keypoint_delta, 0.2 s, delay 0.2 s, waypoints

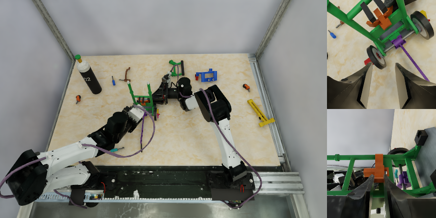R -102 857 546, -100 1 5, 1 100 0, 15. L -178 835 438, 33 43 84, 76 40 -51, 39. Camera 946, -3 87 49, 100 4 0

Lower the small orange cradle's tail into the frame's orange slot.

R500508499500515502500485502 L500500500500500500500500500
